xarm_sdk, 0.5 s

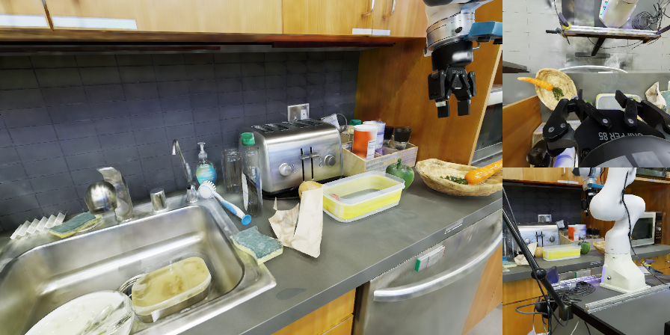R 396 -159 256, -26 6 -96, 3 100 5, 77. Camera 80 531 366, 86 -38 -35, -43 -90 -6
arm.set_servo_cartesian([396.3, -159.5, 255.5, 176.8, -15.4, 178.9])
arm.set_gripper_position(756)

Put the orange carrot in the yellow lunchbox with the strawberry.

arm.set_servo_cartesian([389.8, -223.2, 226.3, 181.9, -12.8, 194.9])
arm.set_gripper_position(714)
